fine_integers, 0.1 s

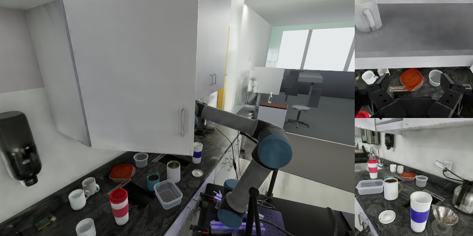R 485 184 523, 82 -3 -58, -3 -100 0, 84. Camera -174 846 866, 52 -78 -35, -83 -56 0
48475,18441,52346,27707,-445,14373,8442

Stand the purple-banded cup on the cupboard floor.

44115,10305,44923,25459,-5015,14104,8452
